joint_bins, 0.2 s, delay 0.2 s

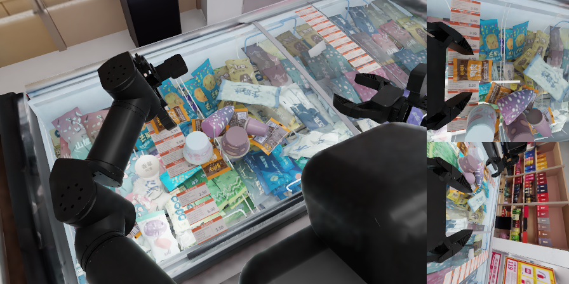R joints 23 -8 -46 -161 -25 63 38, 373 -329 171, 93 26 -26, 27 -96 0, 94. L joints -75 22 -70 -66 -4 39 -81, 585 87 24, -1 -29 -96, -100 1 0, 94. Camera 55 204 757, 46 -23 -86, -45 -89 0

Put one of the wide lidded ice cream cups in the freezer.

128 128 128 128 128 128 128 255 123 140 122 85 124 155 118 253
